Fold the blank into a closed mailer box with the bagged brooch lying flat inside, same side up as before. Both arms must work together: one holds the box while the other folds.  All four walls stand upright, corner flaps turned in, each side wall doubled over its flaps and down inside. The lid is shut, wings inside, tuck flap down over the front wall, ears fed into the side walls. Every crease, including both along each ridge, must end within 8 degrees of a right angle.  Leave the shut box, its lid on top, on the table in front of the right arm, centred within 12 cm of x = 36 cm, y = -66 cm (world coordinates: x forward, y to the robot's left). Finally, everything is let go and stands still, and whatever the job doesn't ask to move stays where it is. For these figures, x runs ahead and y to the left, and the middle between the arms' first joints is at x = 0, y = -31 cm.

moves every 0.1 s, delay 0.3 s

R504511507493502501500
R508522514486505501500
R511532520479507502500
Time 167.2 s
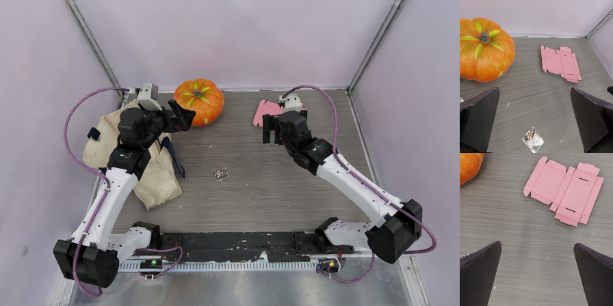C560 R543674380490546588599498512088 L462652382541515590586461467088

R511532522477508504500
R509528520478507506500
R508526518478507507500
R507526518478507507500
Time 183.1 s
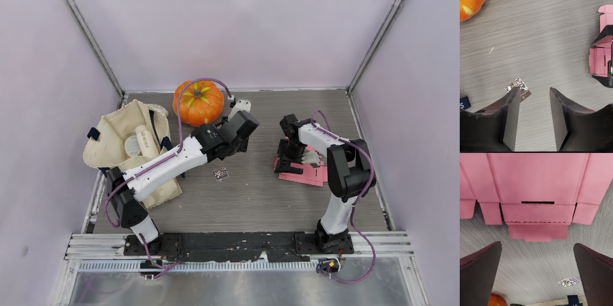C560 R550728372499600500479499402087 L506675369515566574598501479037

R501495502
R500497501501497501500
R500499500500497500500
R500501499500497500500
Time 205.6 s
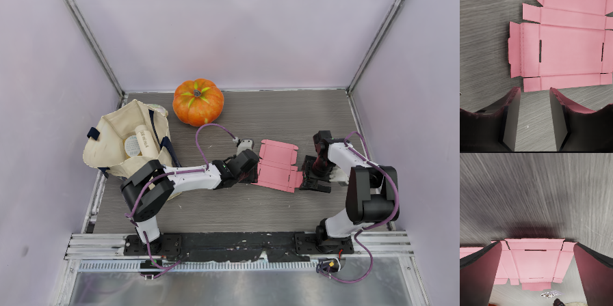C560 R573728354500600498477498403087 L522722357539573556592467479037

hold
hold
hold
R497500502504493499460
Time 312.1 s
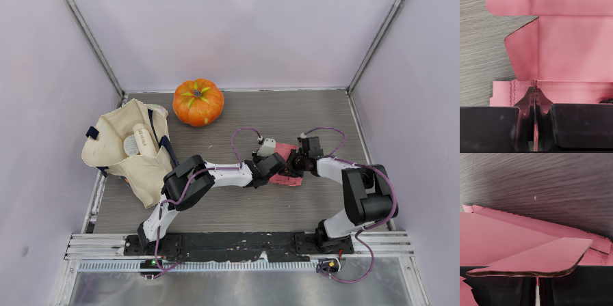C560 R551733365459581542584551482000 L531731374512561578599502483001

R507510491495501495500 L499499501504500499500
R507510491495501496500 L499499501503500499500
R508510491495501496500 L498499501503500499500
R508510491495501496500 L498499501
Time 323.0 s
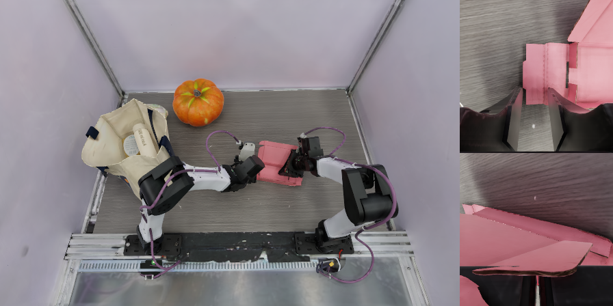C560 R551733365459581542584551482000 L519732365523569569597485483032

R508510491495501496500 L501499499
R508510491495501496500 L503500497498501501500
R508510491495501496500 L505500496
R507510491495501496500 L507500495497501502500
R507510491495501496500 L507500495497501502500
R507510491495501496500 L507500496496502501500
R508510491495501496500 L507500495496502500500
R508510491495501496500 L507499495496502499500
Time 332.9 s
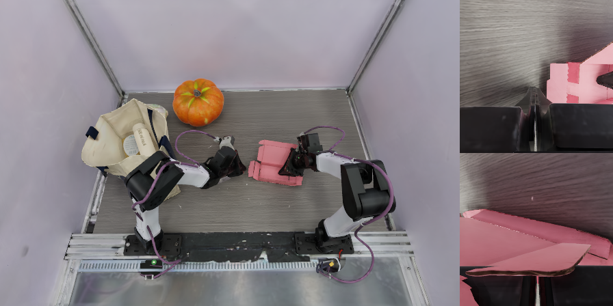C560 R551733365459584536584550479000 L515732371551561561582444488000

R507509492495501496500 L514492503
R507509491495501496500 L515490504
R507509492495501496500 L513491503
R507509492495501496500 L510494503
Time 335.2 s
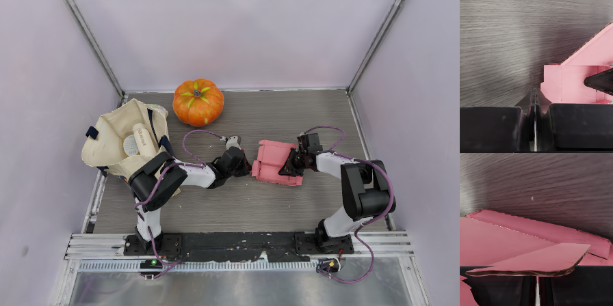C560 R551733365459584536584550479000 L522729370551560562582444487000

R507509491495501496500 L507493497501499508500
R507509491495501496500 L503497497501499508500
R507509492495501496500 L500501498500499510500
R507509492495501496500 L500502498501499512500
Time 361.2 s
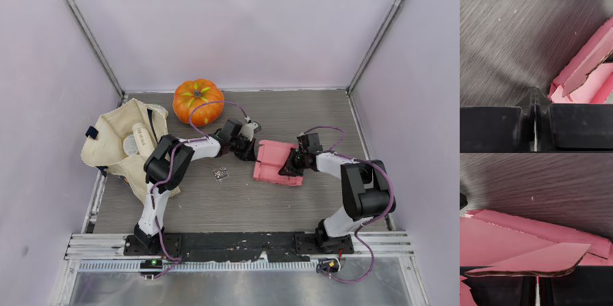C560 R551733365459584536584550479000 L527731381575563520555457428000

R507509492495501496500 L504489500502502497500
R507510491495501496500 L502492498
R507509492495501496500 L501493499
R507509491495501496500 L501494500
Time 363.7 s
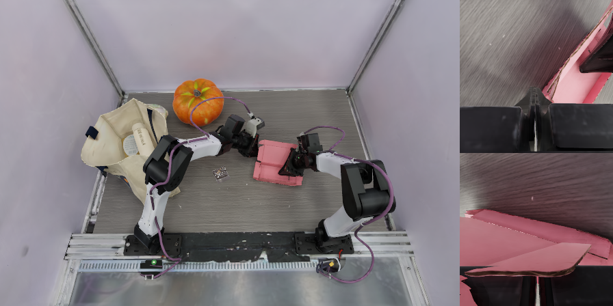C560 R551733365459584536584550479000 L531724382579557520550458424000

R507510491495501496500 L496501489
R507510491495501496500 L497504488
R507509491495501496500 L498505489
R507509492495501496500 L498505490
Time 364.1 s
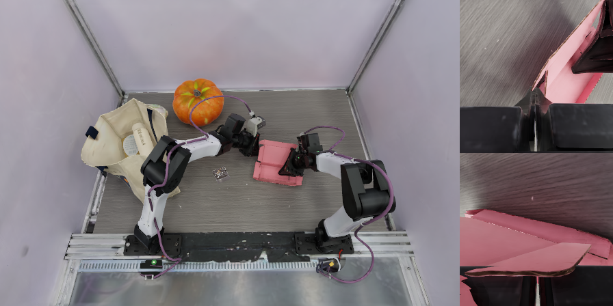C560 R551733365459584536584550479000 L532721381580556521548459423000

R507509492495501496500 L498505492
R507509492495501496500 L498506493499498502500
R507509492495501496500 L497506494499498502500
R507509492495501496500 L496507495498497502500
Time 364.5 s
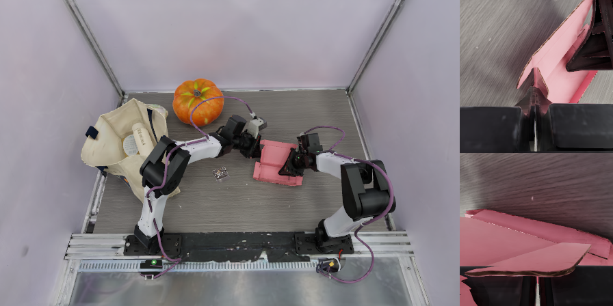C560 R551733365459584536584550479000 L533720379581556520547459422000

R507509492495501496500 L495507496498497502500
R507509492495501496500 L495507496498497502500
R507509492495501496500 L494507497498497502500
R507509492495501496500 L494507496498497502500
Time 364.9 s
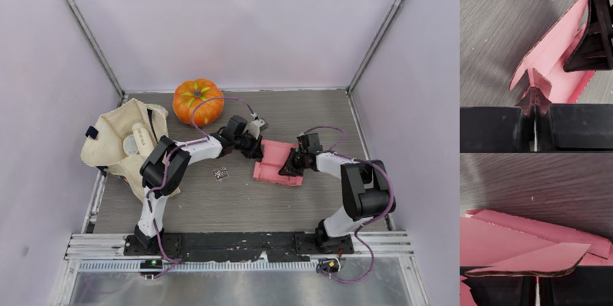C560 R551733365459584536584550479000 L533720378581556520547459422000

R507509492495501496500 L495506497498498501500
R507510492495501496500 L497504498
R507509492495501496500
R507509492495501496500
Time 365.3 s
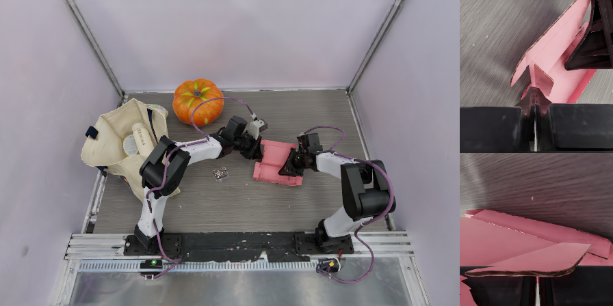C560 R551733365459584536584550479000 L532721378580557520548459423000

R507510491495501496500
R507509492495501496500
R507509492495501496500
R507509492495501496500
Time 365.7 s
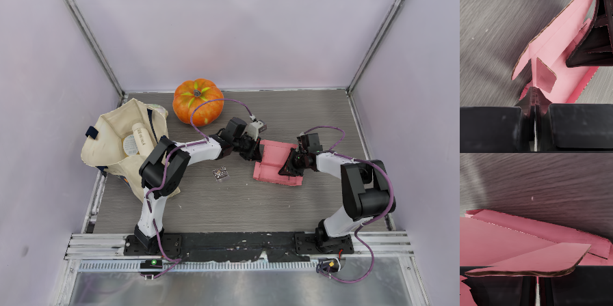C560 R551733365459584536584550479000 L532722377579558520550458424000

R507509492495501496500
R507509492495501496500 L501499501
R507509492495501496500 L502500500
R507509492495501496500
R507509492495501496500 L502500500
R507509492495501496500 L502501500
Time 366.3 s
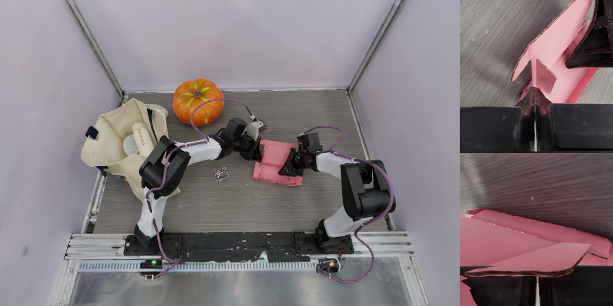C560 R551733365459584536584550479000 L532721377579557520549459424000

R507509492495501496500 L502501499
R507509491495501496500 L502501499
R507510491495501496500 L502501499
R507510491495501496500
R507509492495501496500
R507509492495501496500
R507509492495501496500
R507510492495501496500 L493500500500498501500
R507509492495501496500 L486499500
R507509492495501496500 L485499498496492501500
R507509492495501496500 L487498496492487502500
R507509492495501496500 L491496497489483502500
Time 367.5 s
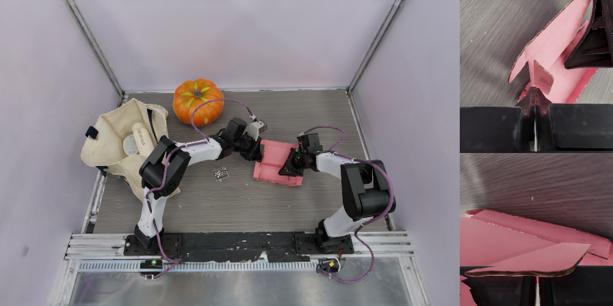C560 R551733365459584536584550479000 L532722377579557520549459423000

R507510492495501496500 L493497497487481502500
R507509492495501496500 L492502495485480503500
R507509492495501496500 L491505490483479504500
R507509492495501496500 L490507488482479505500
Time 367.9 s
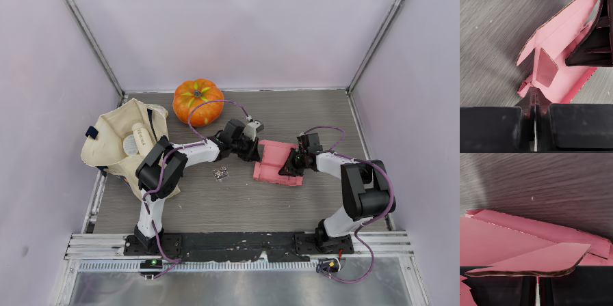C560 R551733365459584536584550479000 L530721376577559525557455431000

R507509491495501496500 L489507489482479505500
R507509492495501496500 L489506490482479505500
R507510491495501496500 L488506491482478505500
R507509492495501496500 L492507488483481505500
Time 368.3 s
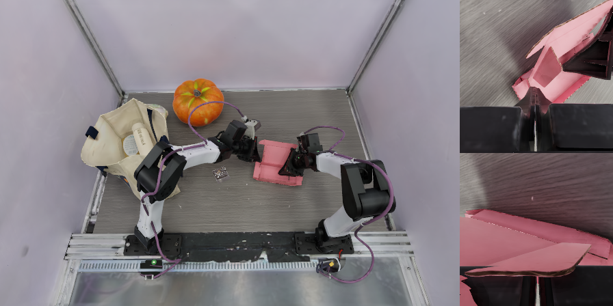C560 R551733365459584536584550479000 L530720375571563531568448449000

R507509492495501496500 L496507486484485504500
R507509492495501496500 L498504488488490503500
R507509492495501496500 L499503490490492502500
R507509492495501496500 L499502492491493502500
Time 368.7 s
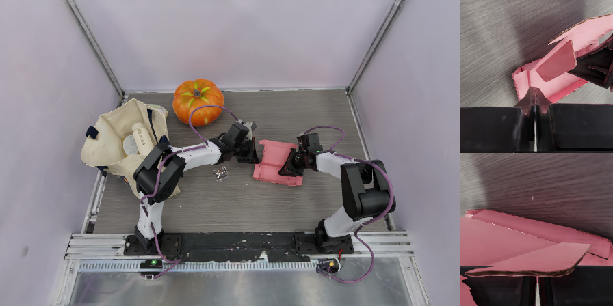C560 R551733365459584536584550479000 L528722372563571533578444472000

R507509492495501496500 L500502492491493502500
R507509492495501496500 L500501493492494502500
R507509492495501496500 L501503495494496502500
R507509492495501496500 L501504498497497502500
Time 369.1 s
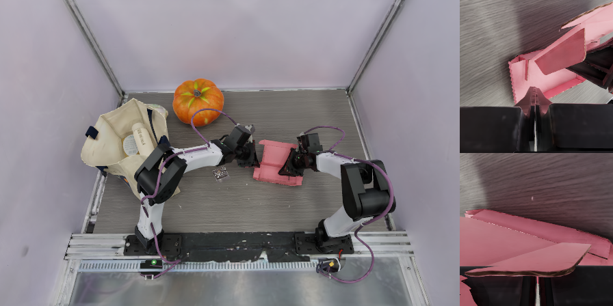C560 R551733365459584536584550479000 L529723369561573530579442481000

R507509492495501496500 L501503501
R507509491495501496500 L500503502
R507509492495501496500 L500503502
R507509492495501496500 L500503502
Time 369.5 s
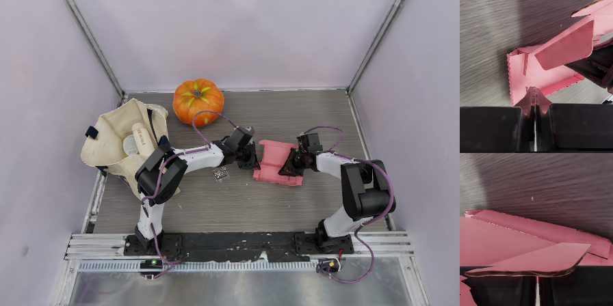C560 R551733365459584536584550479000 L529724367560575529580441487000

R507509492495501496500 L500503502
R507509492495501496500 L500503502
R507509492495501496500 L499505500
R507509492495501496500 L498507499
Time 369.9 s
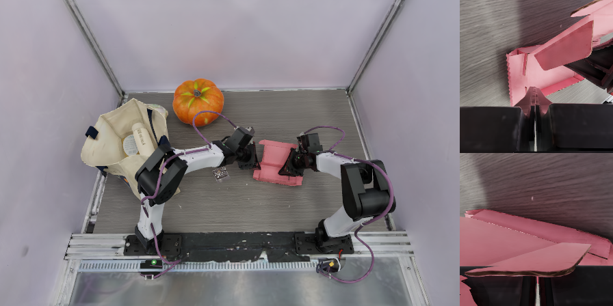C560 R551733365459584536584550479000 L530724367559575529580441487000

R507509492495501496500 L497508498
R507509492495501496500 L498507498
R507509492495501496500 L499504499
R507510492495501496500
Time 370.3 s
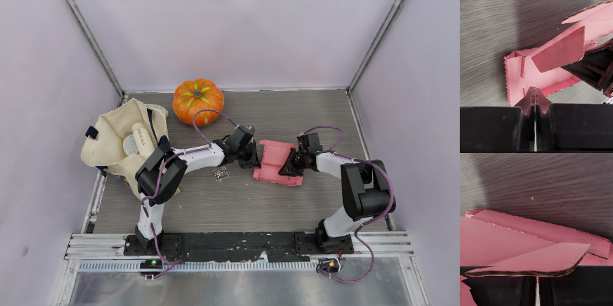C560 R551733365459584536584550479000 L530723368559575530580442487000

R507509492495501496500
R507509492495501496500
R507509492495501496500
R507509492495501496500 L499496500502499503540
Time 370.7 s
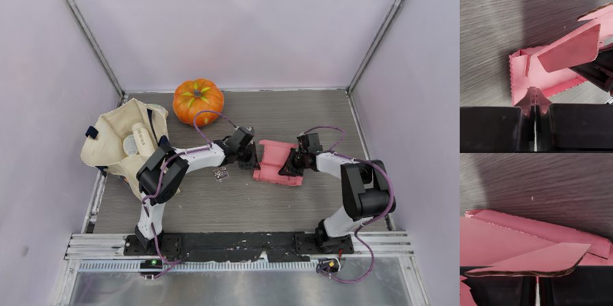C560 R551733365459584536584550479000 L529725367558576529581443488000

R507509492495501496500 L497493499505498506540
R507510492495501496500 L495491499507497510540
R507509492495501496500 L493488499508497512519
R507509492495501496500 L493486501511497516515
R507509491495501496500 L492486503514498519508
R507509492495501496500 L492487504517499523500
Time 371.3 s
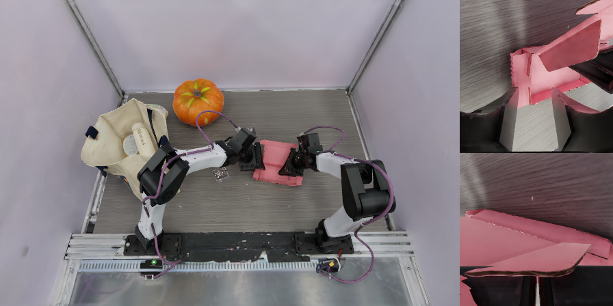C560 R551733365459584536584550479000 L529725366551580532586450488049

R507509492495501496500 L490492503517499525500
R507509492495501496500 L487497504517498528500
R507509492495501496500 L484504505516497530500
R507509492495501496500 L481508505516497531500
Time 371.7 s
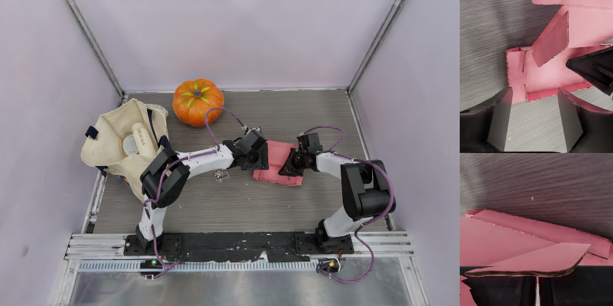C560 R551733365459584536584550479000 L531721366541581541591463484057

R507510491495501496500 L480507505516497532500
R507510492495501496500 L479503505517497531500
R507509492495501496500 L481499506517497531500
R507509492495501496500 L480498506517497531500
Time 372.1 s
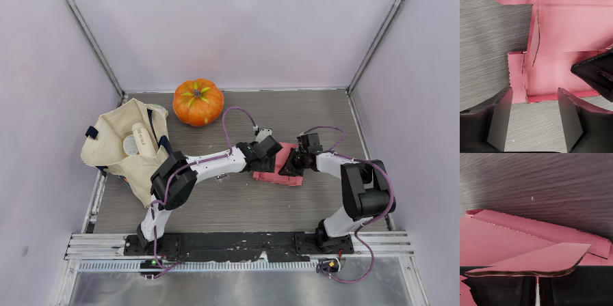C560 R551733365459584536584550479000 L532720366522581554597487480057

R507509492495501496500 L480497506517497532500
R507509492495501496500 L479501506513497525500
R507510492495501496500 L479503506509498519500
R507509492495501496500 L479502506506498513500
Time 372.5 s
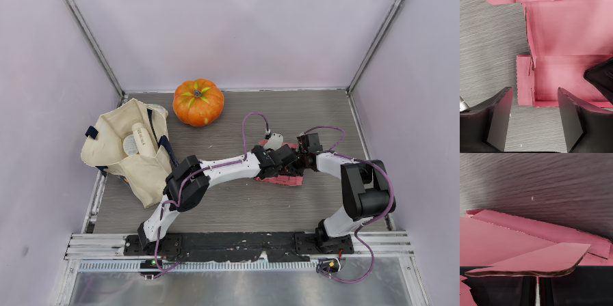C560 R551733365459584536584550479000 L532720366504576565597512480057

R507509492495501496500 L485502507505499509500
R507509492495501496500 L487505507504499507500
R507509492495501496500 L489505506503499507500
R507510492495501496500 L489505506502499506500
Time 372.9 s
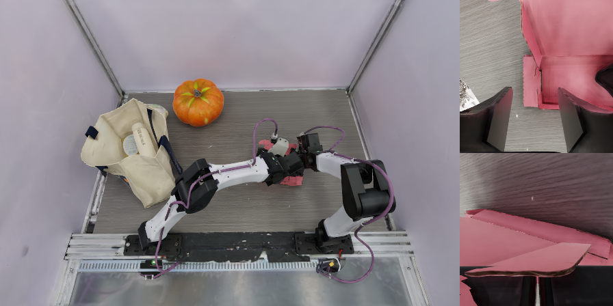C560 R551733365459584536584550479000 L531722366494571570595526482057

R507509492495501496500 L489505505502499506500
R507509492495501496500 L490502505503499505500
R507509492495501496500 L490501505503499505500
R507509492495501496500 L490501506503499505500
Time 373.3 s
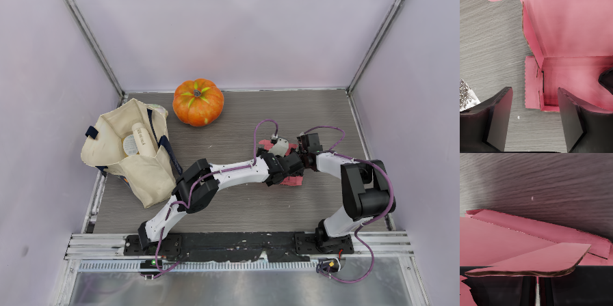C560 R551733365459584536584550479000 L531722366493570571594528482057

R507509492495501496500 L491501505502499504500
R507509492495501496500 L492502504501499504500
R507509492495501496500 L493503502
R507509492495501496500 L494504501
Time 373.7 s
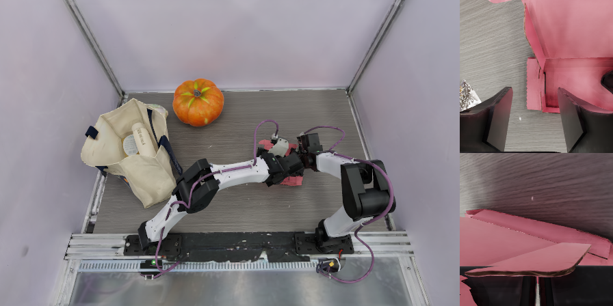C560 R551733365459584536584550479000 L530722367492569572594529483057

R507509492495501496500 L495503501
R507509492495501496500 L496502500
R507510492495501496500 L497502499
R507509492495501496500 L498502498
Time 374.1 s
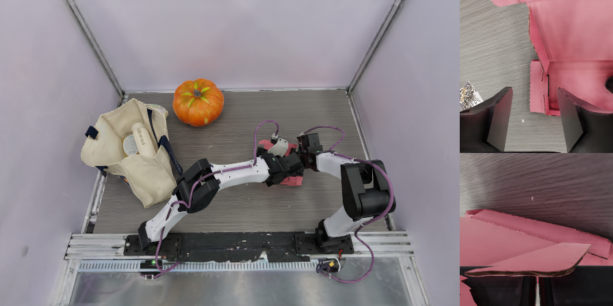C560 R551733365459584536584550479000 L529722368490568573593531484057

R507509491495501496500 L499501498
R507509492495501496500 L499501498
R507510492495501496500 L500501499
R507509492495501496500
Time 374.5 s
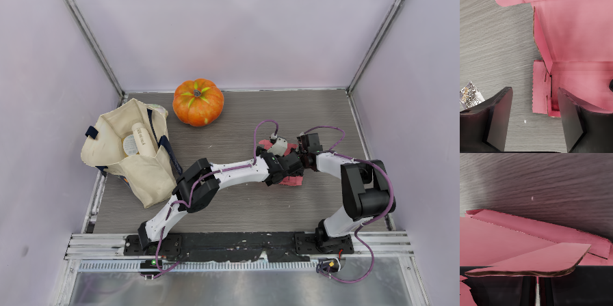C560 R551733365459584536584550479000 L528722368489568573593532484057

R507509492495501496500
R507509492495501496500
R507509492495501496500 L500505501
R507509492495501496500 L498510502
R507510491495501496500 L498512503
R507509492495501496500 L500509504
R507509492495501496500 L504506506501499496500
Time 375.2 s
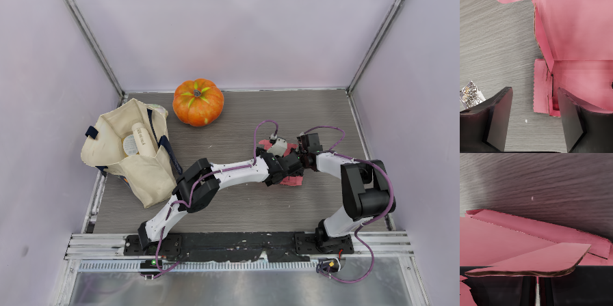C560 R551733365459584536584550479000 L527723368488568572593533484057

R507509492495501496500 L505506505502500496500
R507509492495501496500 L505507504501500496500
R507509492495501496500 L504507503501500497500
R507509492495501496500 L505503504501500496500
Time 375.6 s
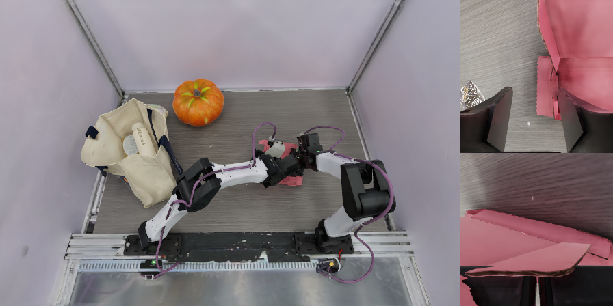C560 R551733365459584536584550479000 L526727368487569572592535484057

R507509492495501496500 L505501505501500496500
R507509492495501496500 L503502504501500497500
R507509492495501496500 L503500504501500497500
R507509492495501496500 L504500504501500497500
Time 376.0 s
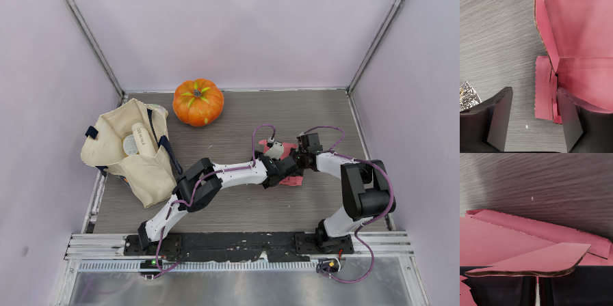C560 R551733365459584536584550479000 L525729368487568572592535484057

R507509492495501496500 L505498504501500496500
R507509492495501496500 L505498504501500496500
R507509492495501496500 L505498503501500496500
R507509492495501496500 L505498503501500496500
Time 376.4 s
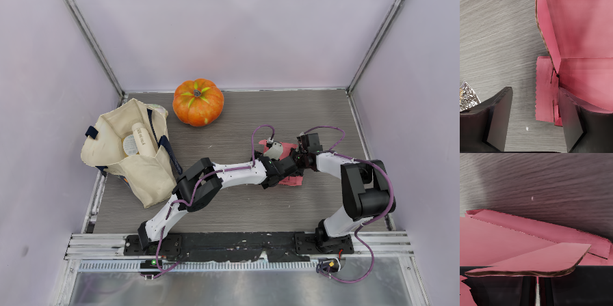C560 R551733365459584536584550479000 L525730368487568572592535484057

R507509492495501496500 L504498503501500496500
R507509492495501496500 L504498502500500497500
R507509492495501496500 L503498501
R507509492495501496500 L503498501
R507509492495501496500 L503498500
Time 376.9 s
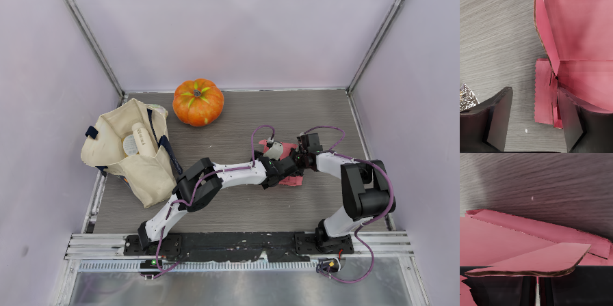C560 R551733365459584536584550479000 L525730369487568573592535484057

R507509492495501496500 L503498498
R507509492495501496500 L503498498
R507509492495501496500 L503498498
R507509492495501496500 L501498499
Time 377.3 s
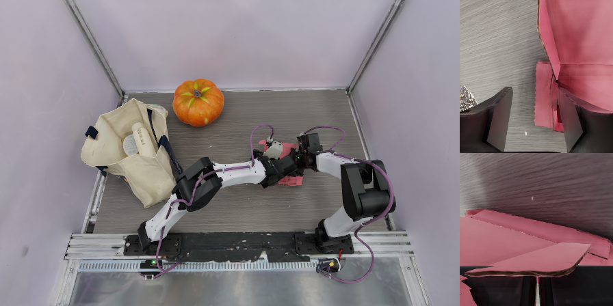C560 R551733365459584536584550479000 L525730369488568573593534484057

R507509492495501496500 L500497500500503499500
R507509491495501496500 L499497501
R507509492495501496500 L497497501
R507510492495501496500 L497497501
R507509492495501496500 L497496501
R507509492495501496500 L496495500
R507509492495501496500 L496493500
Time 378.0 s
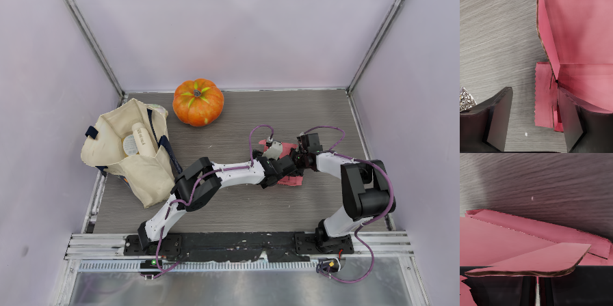C560 R551733365459584536584550479000 L525730369490567573593533483057

R507509492495501496500 L496492500
R507509492495501496500 L496490500
R507510492495501496500 L496489500
R507509492495501496500 L496487500
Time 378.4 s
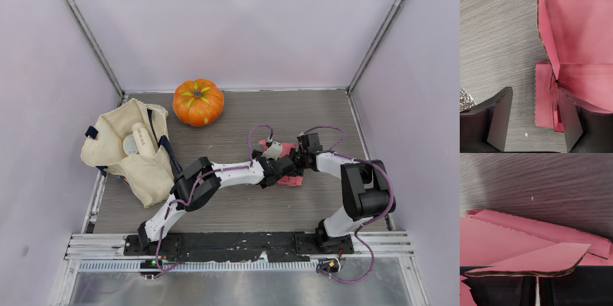C560 R551733365459584536584550479000 L525730370490568573593532482057

R507509491495501496500 L496488500
R507509492495501496500 L496488500
R507510492495501496500 L495488500
R507509492495501496500 L495488500
R507509492495501496500 L496488500
R507509492495501496500 L496488501
R507509492495501496500 L497491501
R507510492495501496500 L498495501
R507509492495501496500 L498499501
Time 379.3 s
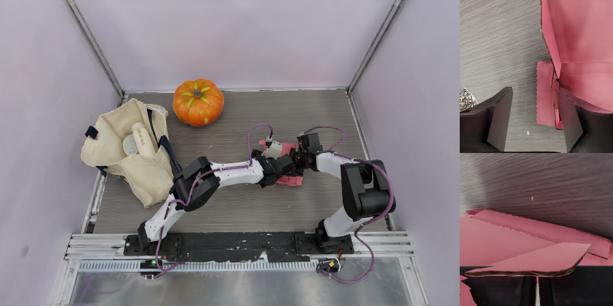C560 R551733365459584536584550479000 L525729369491568572593532482057

R507509492495501496500 L499502501
R507509492495501496500 L499502501
R507509492495501496500
R507509492495501496500
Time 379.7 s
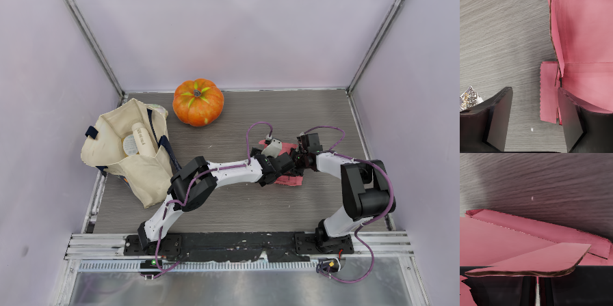C560 R551733365459584536584550479000 L524726369491568573593532482057

R507510491495501496500
R507509492495501496500
R507509492495501496500
R507509492495501496500 L498500500
R507509492495501496500 L498499500500499500500
R507510492495501496500 L497498500
R507509492495501496500 L497496501
R507509492495501496500 L496495501
R507509491495501496500 L496494501
R507509492495501496500 L496492501
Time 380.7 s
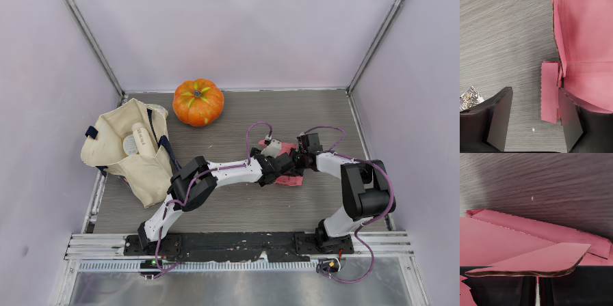C560 R551733365459584536584550479000 L524727370490568572593533482057

R507510492495501496500 L497490502
R507509492495501496500 L497489502
R507509492495501496500 L497490502
R507509492495501496500 L498491502
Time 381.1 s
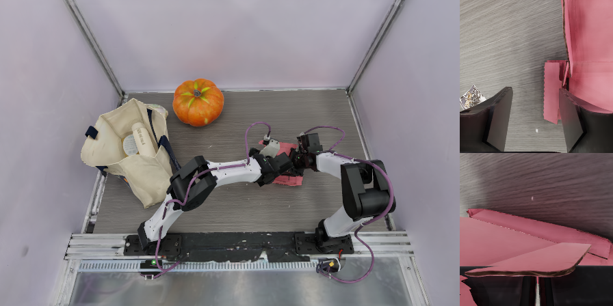C560 R551733365459584536584550479000 L522727370489569572592534482057

R507509492495501496500 L498492502
R507509492495501496500 L501492502
R507509491495501496500 L503493501
R507509492495501496500 L505492502501500497500
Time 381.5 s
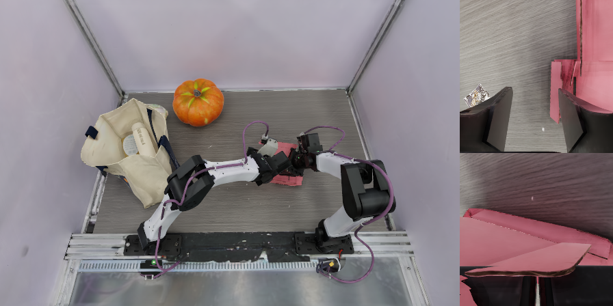C560 R551733365459584536584550479000 L520726370488569572592534482057

R507510492495501496500 L505493501501500497500
R507510492495501496500 L505493501501500497500
R507509492495501496500 L505493502501500497500
R507509492495501496500 L505493502501500497500
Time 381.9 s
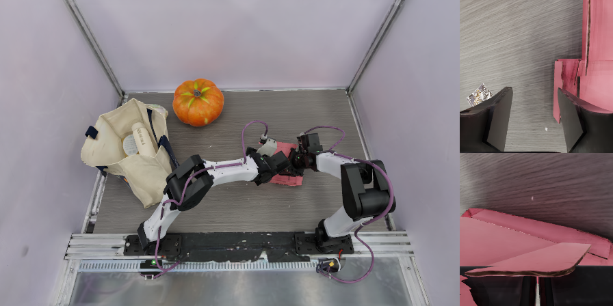C560 R551733365459584536584550479000 L519726370488569572592535482057

R507509492495501496500 L505493501501500497500
R507509492495501496500 L505494501501500497500
R507509492495501496500 L505496501
R507509492495501496500 L504498501
R507509492495501496500 L504500501
R507510492495501496500 L504500501
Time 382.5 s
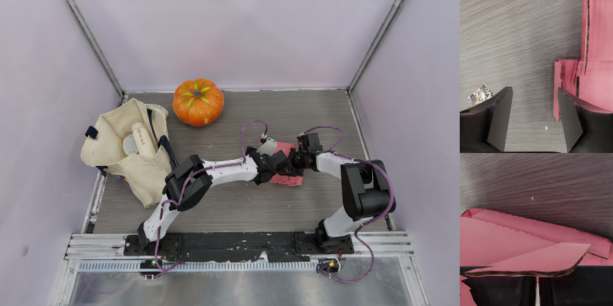C560 R551733365459584536584550479000 L519725370489568572593534483057

R507509492495501496500 L503500500
R507509492495501496500 L502500500
R507509492495501496500
R507509492495501496500
